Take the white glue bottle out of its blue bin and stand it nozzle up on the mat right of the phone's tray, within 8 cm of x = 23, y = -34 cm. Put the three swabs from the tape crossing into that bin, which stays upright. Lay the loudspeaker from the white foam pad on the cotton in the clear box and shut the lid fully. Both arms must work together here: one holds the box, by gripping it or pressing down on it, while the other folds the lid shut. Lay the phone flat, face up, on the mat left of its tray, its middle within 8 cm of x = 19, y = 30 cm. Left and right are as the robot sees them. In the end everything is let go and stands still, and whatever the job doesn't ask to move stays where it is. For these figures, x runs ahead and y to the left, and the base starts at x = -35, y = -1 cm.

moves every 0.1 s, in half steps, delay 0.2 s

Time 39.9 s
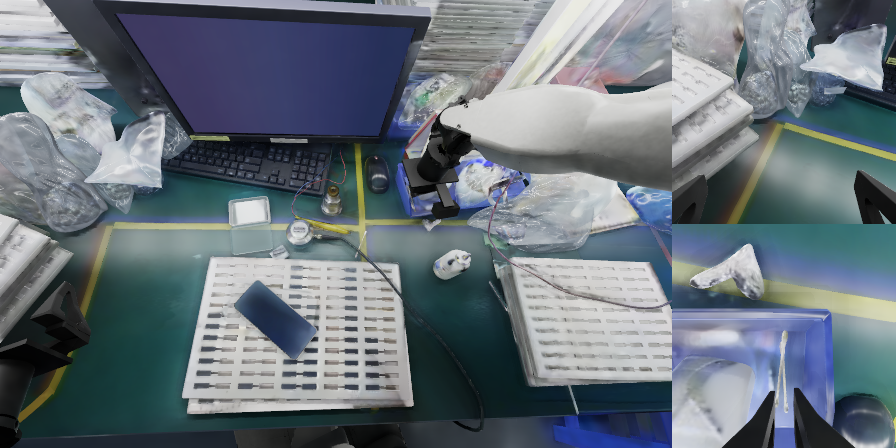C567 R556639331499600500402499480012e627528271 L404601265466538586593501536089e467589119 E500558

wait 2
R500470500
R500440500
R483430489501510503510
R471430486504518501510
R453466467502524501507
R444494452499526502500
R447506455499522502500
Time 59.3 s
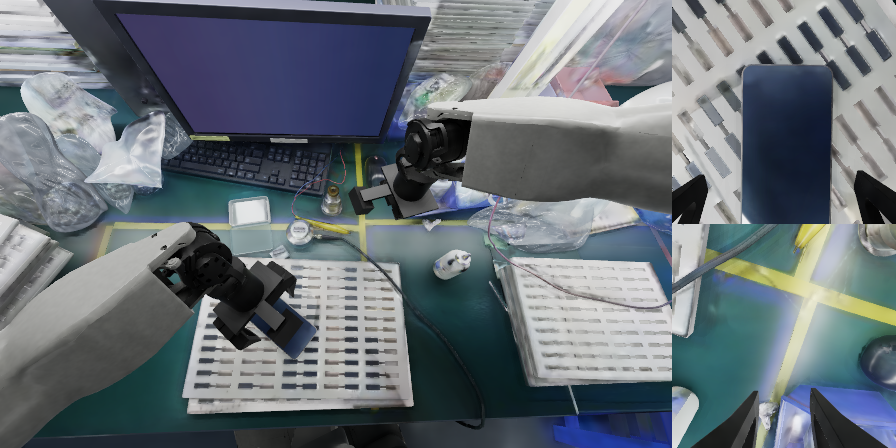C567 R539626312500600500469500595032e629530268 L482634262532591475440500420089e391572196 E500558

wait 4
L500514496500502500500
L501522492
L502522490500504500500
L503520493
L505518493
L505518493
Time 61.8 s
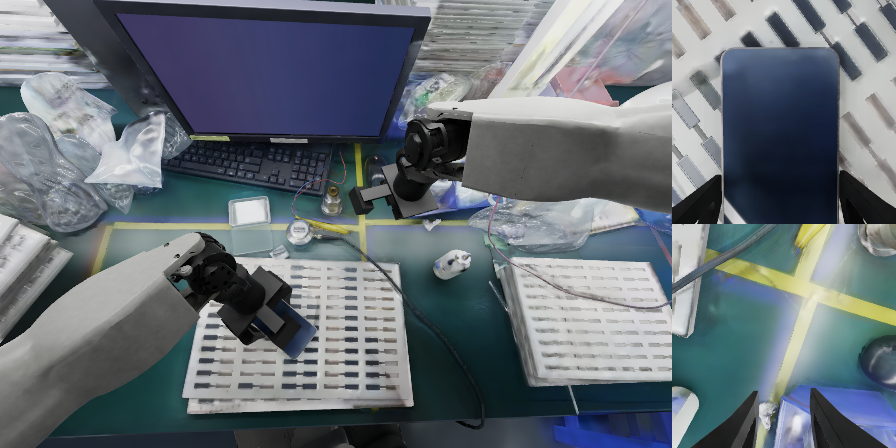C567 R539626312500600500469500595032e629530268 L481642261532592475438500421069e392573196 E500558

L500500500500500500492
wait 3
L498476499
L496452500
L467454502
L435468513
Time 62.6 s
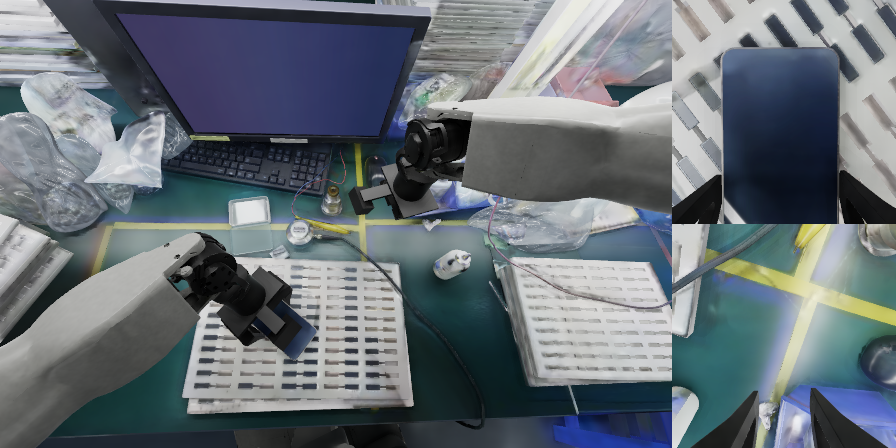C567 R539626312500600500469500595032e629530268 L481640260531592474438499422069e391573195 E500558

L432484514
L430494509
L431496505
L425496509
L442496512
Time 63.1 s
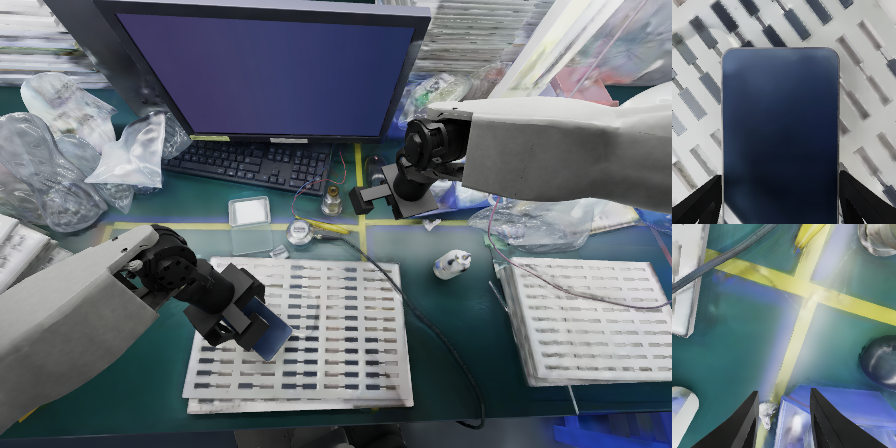C567 R539626312500600500469500595032e629530268 L469636261531591474438499422069e384568192 E500558

L437496512
L434494510
L425492511
L442494512
L437496512
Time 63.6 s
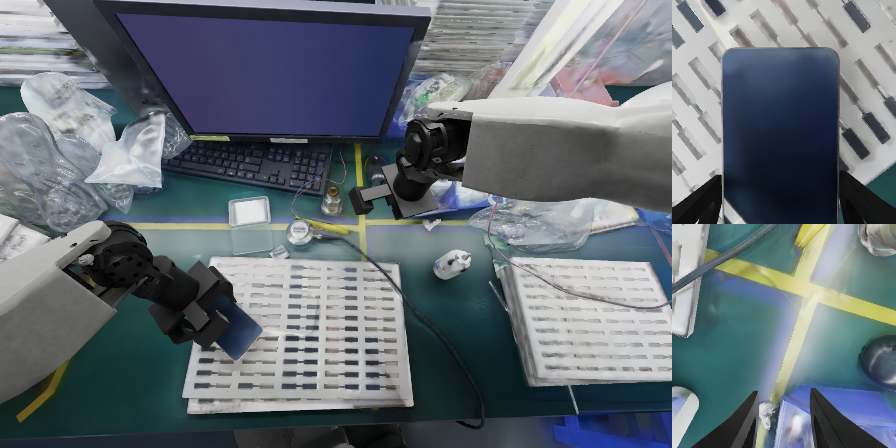C567 R539626312500600500469500595032e629530268 L455635262532591474437499422069e378564188 E500558

L432496510e473470492
L425492511e469468490
L439490513
L435494513
L434496510
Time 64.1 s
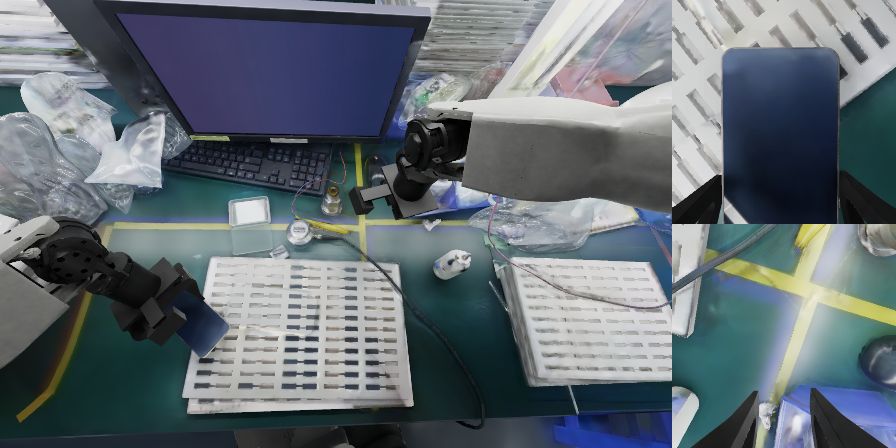C567 R539626312500600500469500595032e629530268 L439636263532591474438499422069e373558185 E500558

L425494511
L444492512
L438500510
L441506509
L447506509
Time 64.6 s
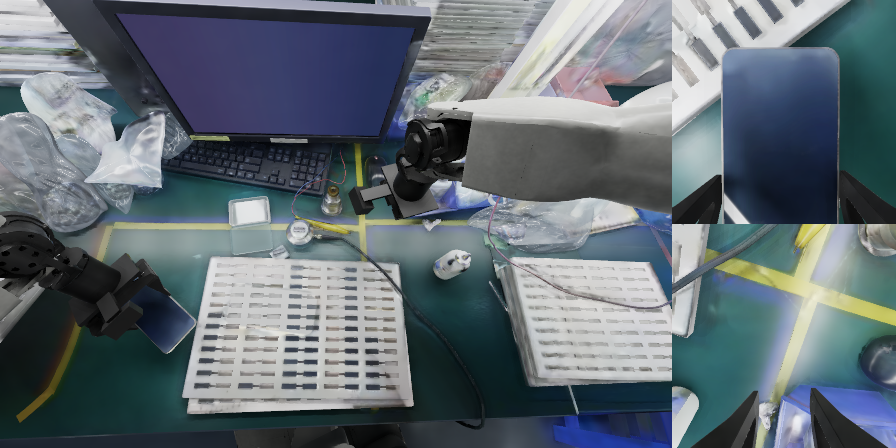C567 R539626312500600500469500595032e629530268 L426636264531591474438499421069e369555182 E500558

L468514509
L484522509
L493526506
L500522504
L505516504
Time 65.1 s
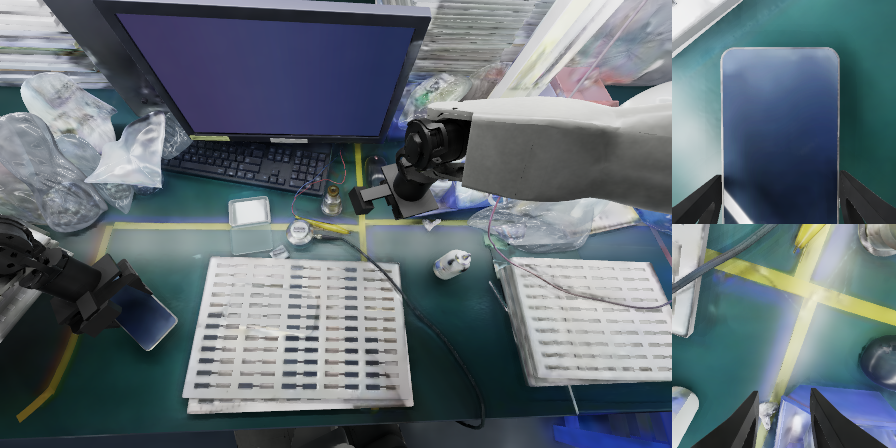C567 R539626312500600500469500595032e629530268 L415640265531592475438499421069e368553182 E500558

L504514501
L501514503
L499510504
L501510503
L501510503
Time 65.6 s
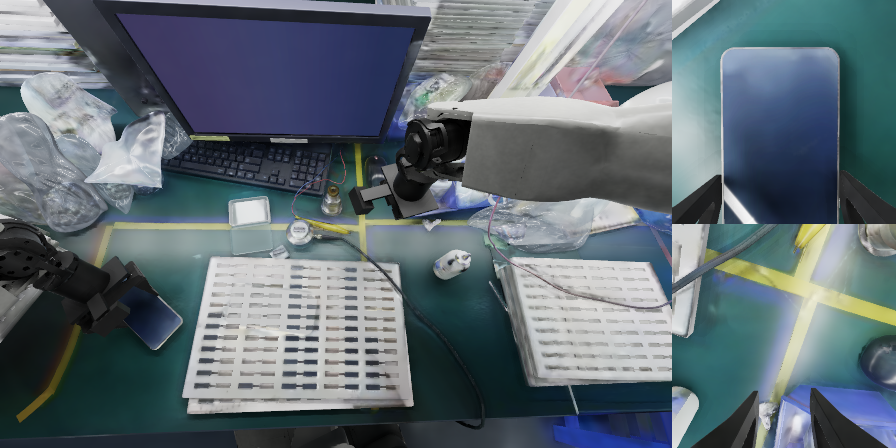C567 R539626312500600500469500595032e629530268 L415645265531592474438499421069e370555182 E500558

L503508503
L503504503
hold
L500498504500500500519
L499498502500500500519
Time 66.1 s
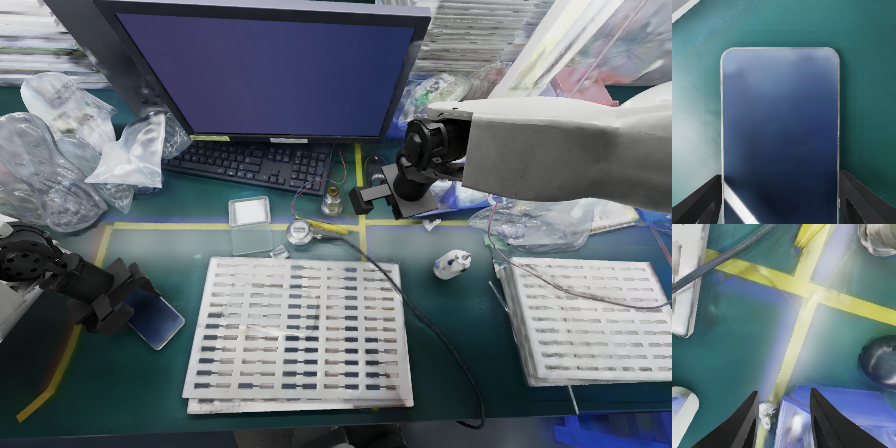C567 R539626312500600500469500595032e629530268 L416647265531592474438499421069e371556183 E500558

L501498503500500500513
hold
hold
hold
hold
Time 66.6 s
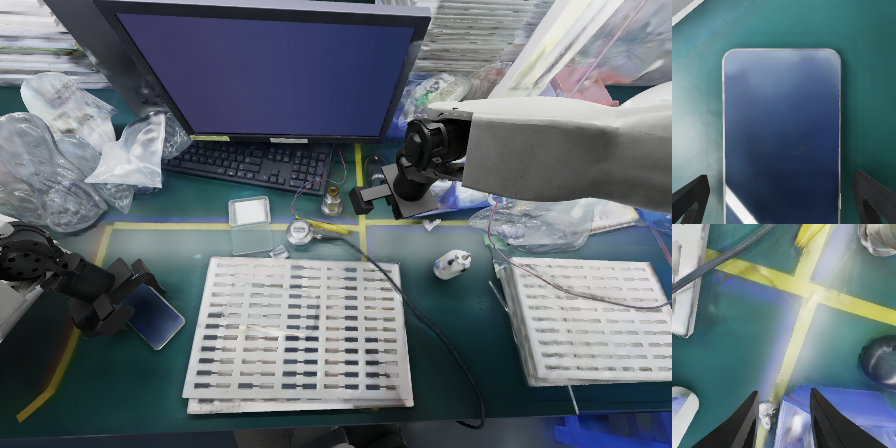C567 R539626312500600500469500595032e628531268 L416647266531592474438499421087e371556183 E500558

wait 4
R480502496500500500495 L498478499
R461502491500500500495 L498454499
R435504485500498500495 L503448508506498500492
R423502483499498502491 L494454515510494502492
R431502484499498502495 L494468510507494503485
R434500487 L501480513512492503485
R430500486 L508486523520488504485
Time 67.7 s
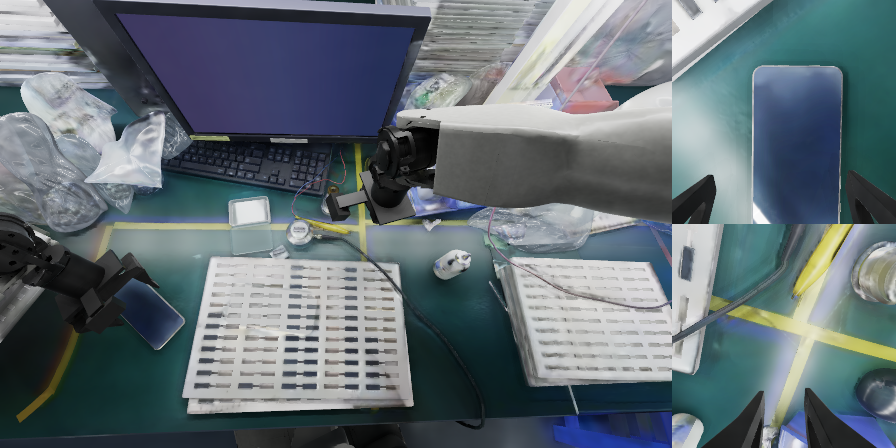C567 R527627309500600500469500595024e622536272 L418638267532592478440502420076e368554181 E500558

R428500487 L511488521520488504485
R422502485 L511492517518488503485
R422502485 L512494518518488503489
R426502486 L513494516518488503500
R426506482 L510492519518488503500
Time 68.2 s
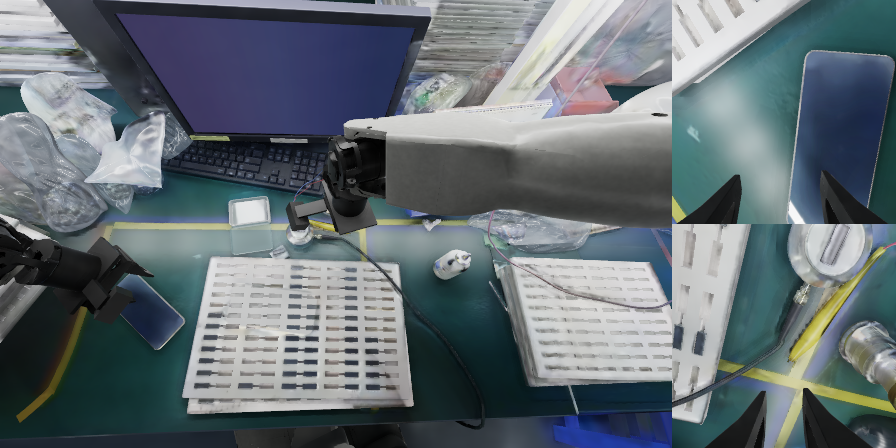C567 R511627305500600500469500595023e612544276 L420634275531595497448515416046e367552178 E500558

R425520462e424654414 L509492521520486504500
R419526455495502496500e410648417 L510492519520486504500
R399524452e393642422 L513492516519488501500
R384520450e383626431 L513492516519488501500
R390520452e389604444 L509494516516490502500
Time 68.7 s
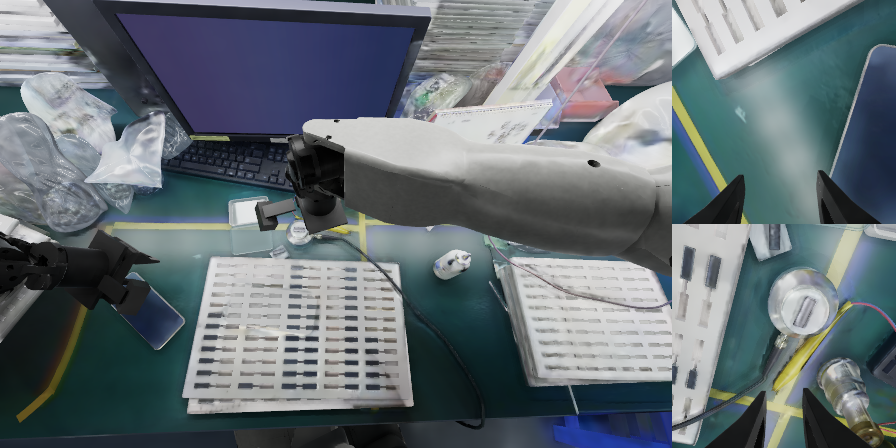C567 R499626305500600502468498595023e601560270 L424631281529594518458530414043e367553175 E500558

R410532460e408576455 L508496512514492503500
R434538472e431552467 L507496509510492502500e507512488
R459536478 L508494507508494501500e509512488
R486522492 L506502502506496500500
R500518506 L507504498
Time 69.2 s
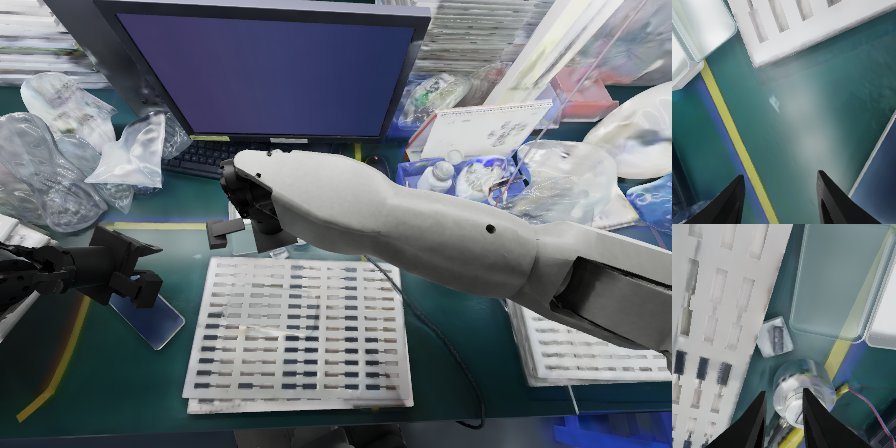C567 R480631297500600500469500595023e582577261 L425629286525591533465540415043e367555172 E500558

R500518504 L504504495
R502520501
R499520497
R499518497e492518477
R498516499e491518475
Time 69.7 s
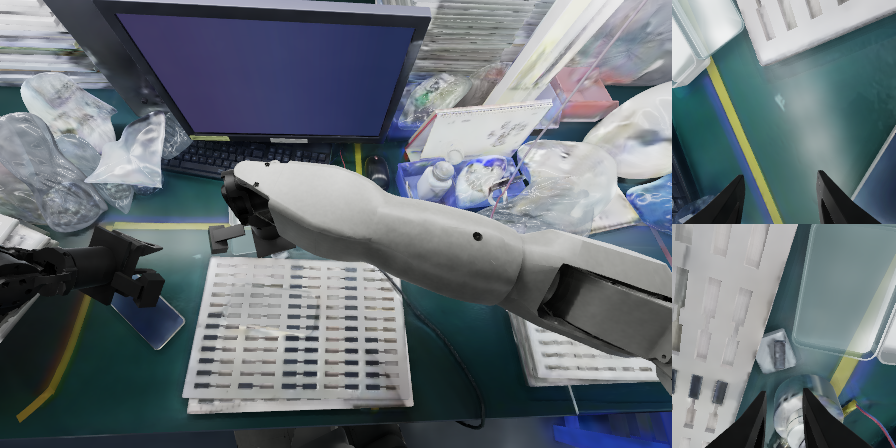C567 R480636297500600500469500595023e581579259 L426629286524590535466542416043e368555171 E500558

R498518493
R499516491
R501506498
hold
hold
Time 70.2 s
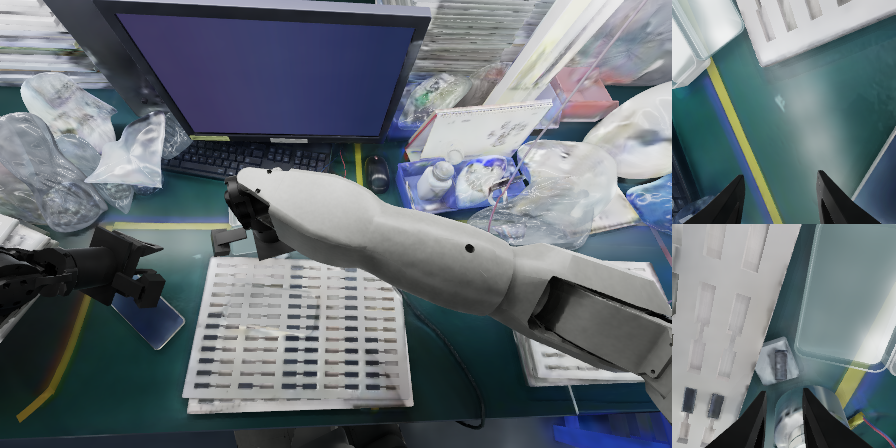C567 R480639297500600500469500595023e579582255 L426629286524590535466542416043e368555171 E500558

hold
R501510498500506500495
R503518497500512500495
R503526493500514500500
R504526491500510500500e490522464
R501516492498506499500e489520468
R498516488
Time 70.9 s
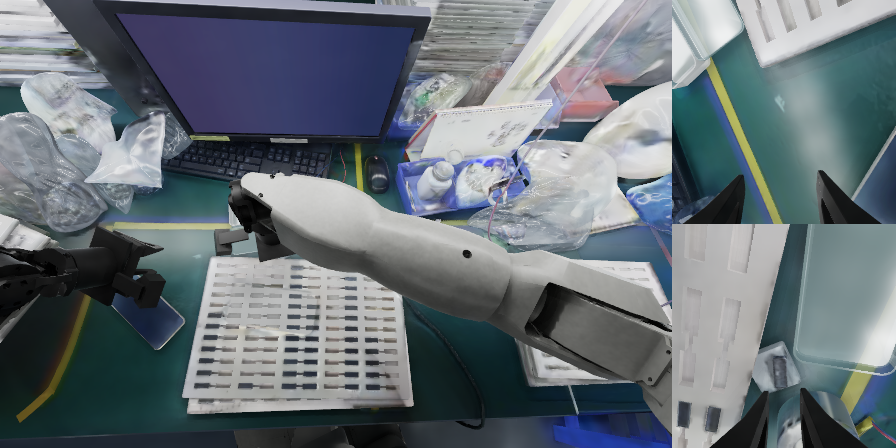C567 R480642298500600501475499597020e579583253 L426629286524590535466542416043e368555171 E500558

R497516490
R499512497
R501512498e489516472
R501514498e485520466
R497516490
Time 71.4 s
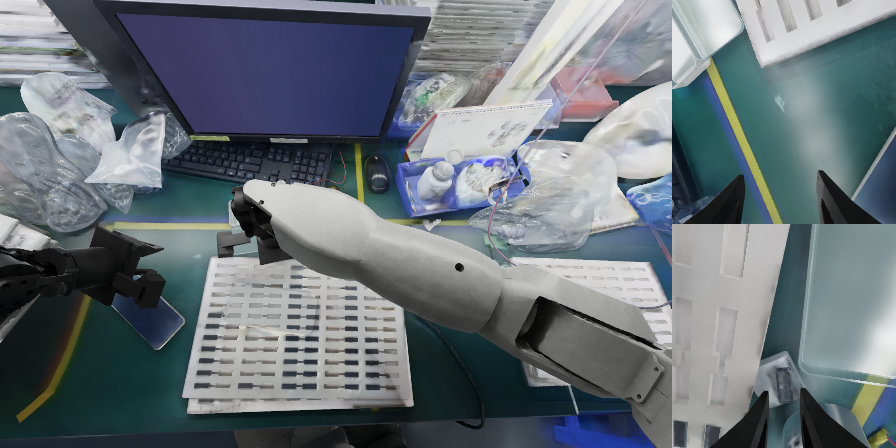C567 R480645297500600501477499597020e577586248 L426629286524590535466542416043e368555171 E500558

R497514486
R498510488
R499508487
R499510487
R499508487497500501495
R499508487497500501495
R498508488498498499493
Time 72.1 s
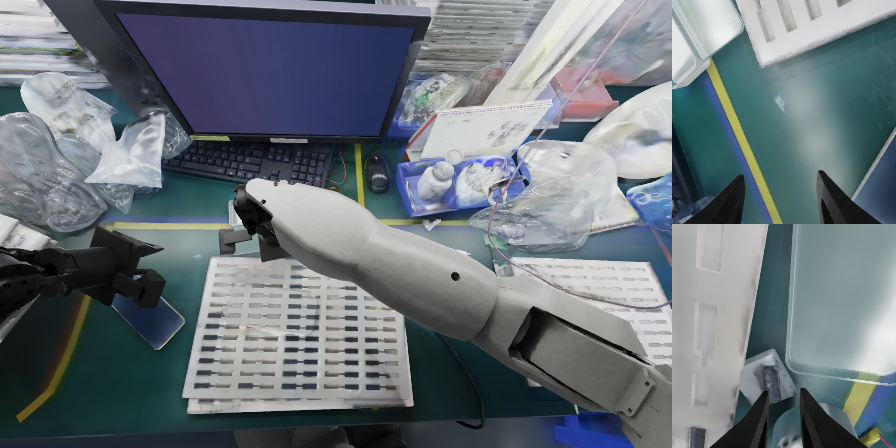C567 R480646298500600502478498598019e575588245 L426629286524590535466542416043e368555171 E500558

R497508490498498499494
R498506493498500499494
R500506496500500500495
R499506497500500500495
R500508500503500499495
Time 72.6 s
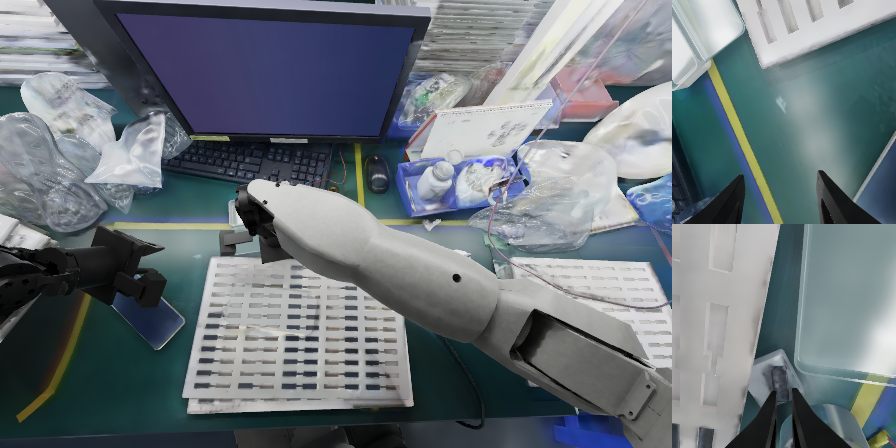C567 R481646297500600500478500598008e575588244 L427629286524590535465542416043e368555171 E500558

R501506503
R500506504
R500506504
R500506504
R500506504503500499506
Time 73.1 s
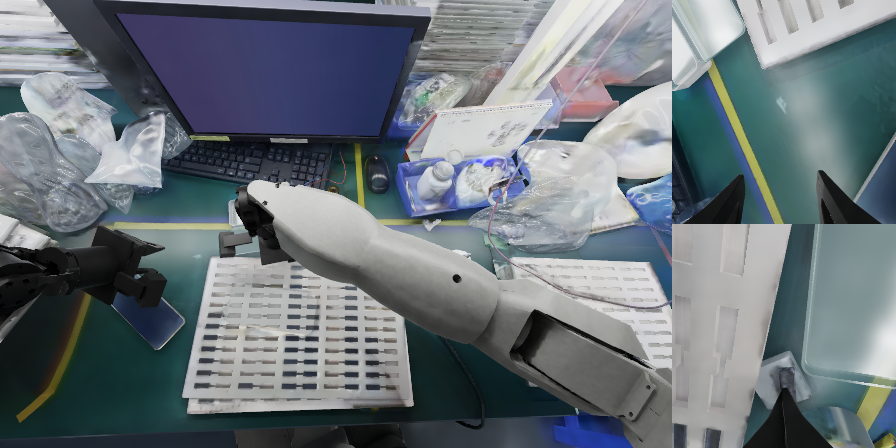C567 R480646296499600499478501598000e575588244 L427629287524590535465542416043e368555171 E500558

R501506503
R501506503
R500506504
R502506505
R502506505
R503506503
R501506503
R503506503
R503506503
R503506503
R503506503
R503506503
R502500505503496499500
R502494507505492498500
R502496507505492498519
R502496507503496499519e497502497
R503496503500500500515e498502495
R503500499500500500505
R502498505
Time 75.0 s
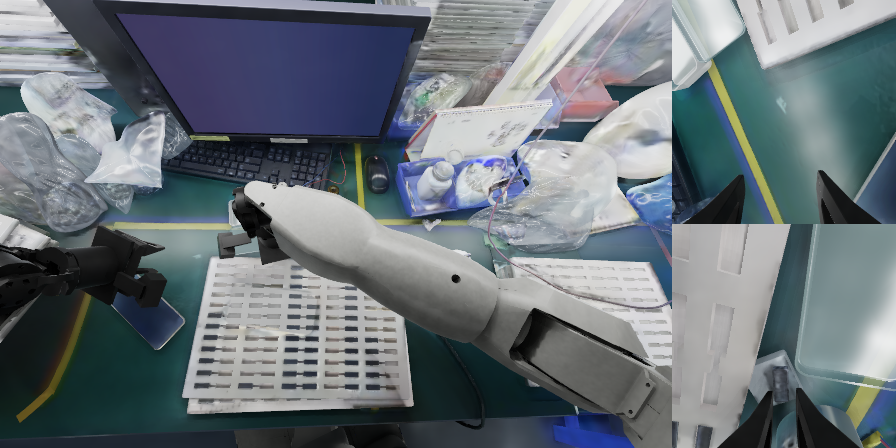C567 R480646297500600501474499597015e575588245 L427629287524590535465542416043e368555171 E500558

R501494509
R499494508
R500496506
R500498504
R500498504
hold
R499500504500500500506
R498502506500500500506
R496504505500500500505
R497508501e486512482
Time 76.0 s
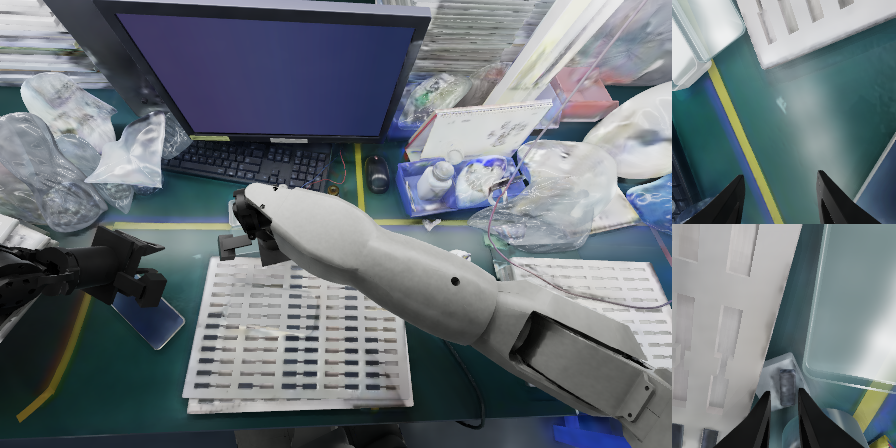C567 R480646297500600501474499597018e575589244 L427629287524590535465542416043e368555171 E500558

R496510499e484514475
R496514488
R500518478
R501510487
R502510488
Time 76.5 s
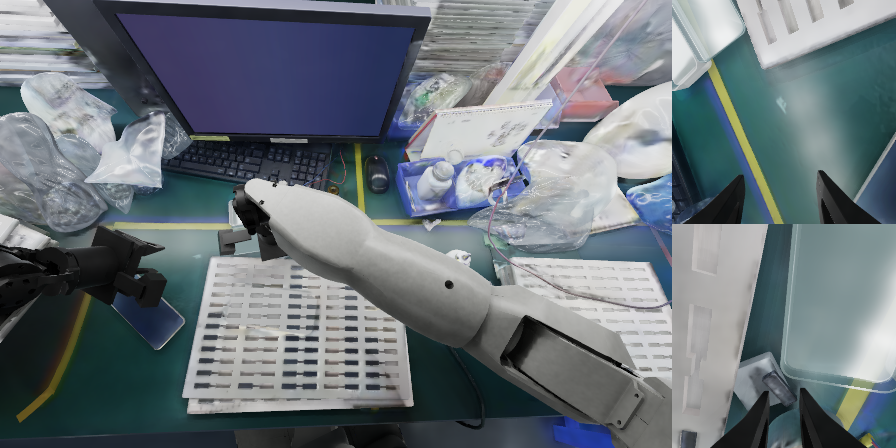C567 R480646299500600503474497597019e572590242 L427629287524590535465542416043e368555171 E500558

R502510490
R502508488
R502508490
R502508490
R501508492
R501506492
R501506492
R501506492
R500504494
R501506492
R501506492
R501506492
R501506492
R500504494
R501506492
R501506492498500499495
R500504494498500499495
R500504494498500499495
R500506494
R500504496
R500504496
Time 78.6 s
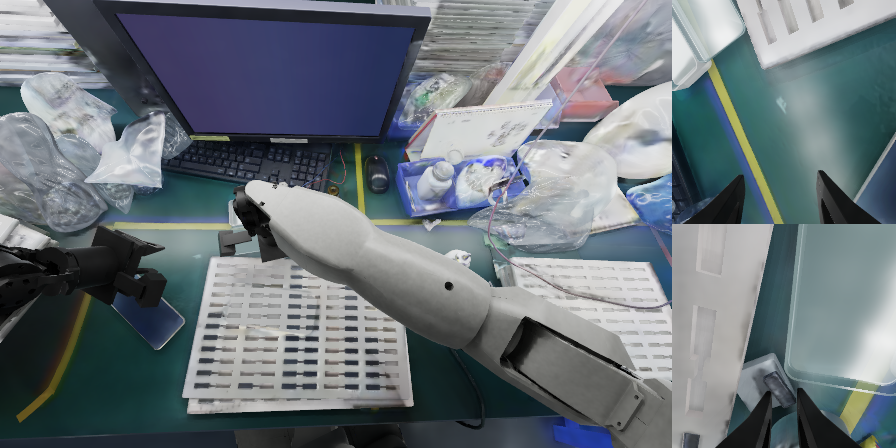C567 R480647299500600502474498597016e572590242 L427629287524590535465542416043e368555171 E500558

R500504496500500500495
R501506496500500500495
R501504496500500500495
R499504497
R501504498
R501504498
R501504498
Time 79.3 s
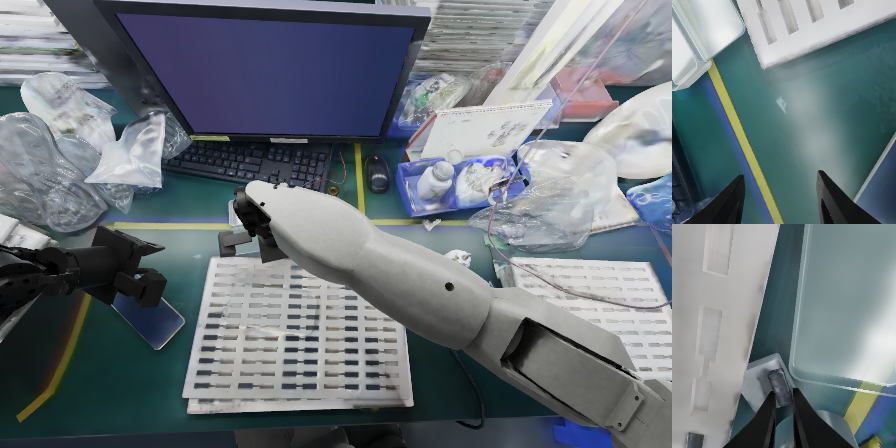C567 R480647298500600501474499597011e573590241 L427629287524590535465542416043e368555171 E500558

R501504498500500500495
R501504498500500500495
R501504498501500498495
R501504498501500498506
R500504500
R500504500
R500504500
